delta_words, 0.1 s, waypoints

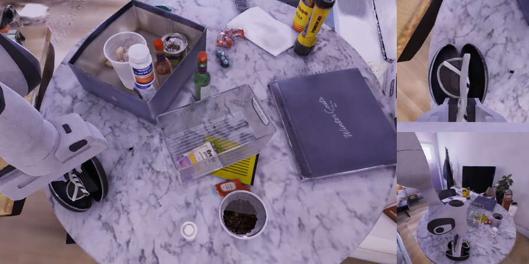R -281 553 182, 0 100 -1, 81 0 59, 11. Camera 670, 0 89 45, 100 0 0

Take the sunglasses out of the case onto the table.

R right 55 down 29 near 65 tipaway 1 ccw 1 close 2
